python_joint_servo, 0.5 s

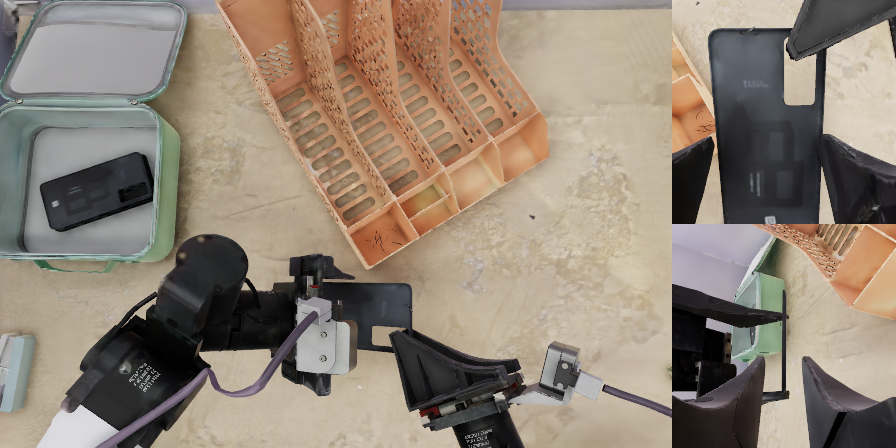R joints 57 54 24 16 37 71, 241 -68 202, 92 33 -21, -2 -50 -87, 27. L joints -32 88 60 -14 50 35, 262 0 175, -2 -90 -44, -100 2 1, 76. Camera 299 1 713, 13 2 -99, -1 -100 -2
right.servo_j([1.002, 0.941, 0.415, 0.281, 0.638, 1.234])
right.gripper.move(0.027)
left.servo_j([-0.554, 1.533, 1.055, -0.250, 0.881, 0.604])
left.gripper.move(0.076)

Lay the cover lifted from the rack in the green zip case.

right.servo_j([0.977, 0.821, 0.357, 0.300, 0.623, 1.207])
right.gripper.move(0.028)
left.gripper.move(0.060)
